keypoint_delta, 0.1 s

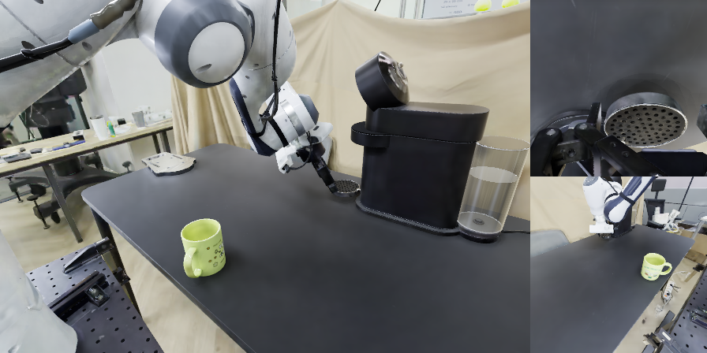R 176 402 778, 45 89 2, -4 0 100, 84. Camera 446, -3 42 91, 100 7 0

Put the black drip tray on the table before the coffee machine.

R505521501500501500499500500
